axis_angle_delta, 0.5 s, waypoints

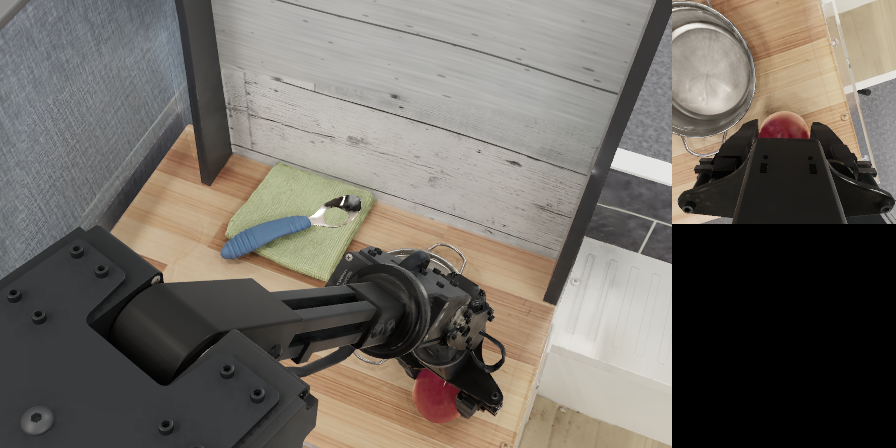R 269 -83 46, 20 -8 -98, -31 -95 2, 39. Camera -20 -119 625, 55 24 -80, 40 -92 0

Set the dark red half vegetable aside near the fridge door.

position: -1.0 0.0 -1.6; rotation: 0.57 -0.52 -0.63 1.2; gripper: 0.0
